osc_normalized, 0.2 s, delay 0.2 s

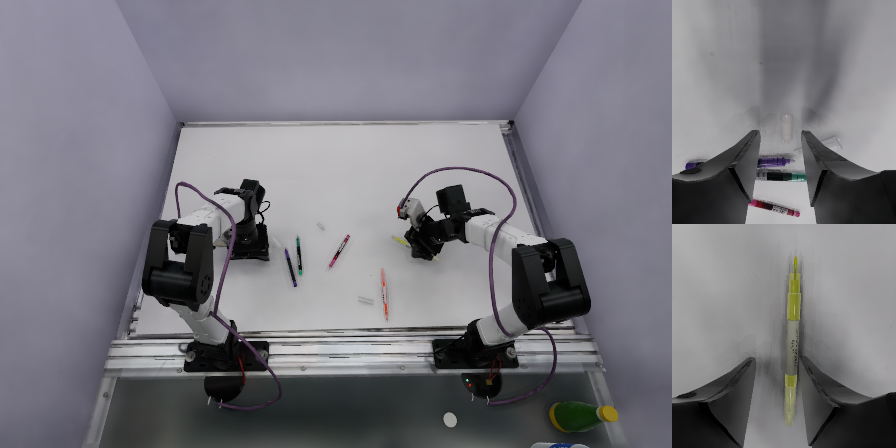R 279 -190 28, 23 51 -83, 87 -49 -6, 38. L 272 237 23, -5 9 -100, 99 15 -3, 37. Camera -167 45 951, 49 -1 -87, -1 -100 0

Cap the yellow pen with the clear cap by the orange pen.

[0.000, -0.003, -0.028, -0.008, 0.003, -0.003, 0.15, -0.003, 0.001, -0.024, 0.000, 0.000, 0.000, 0.15]
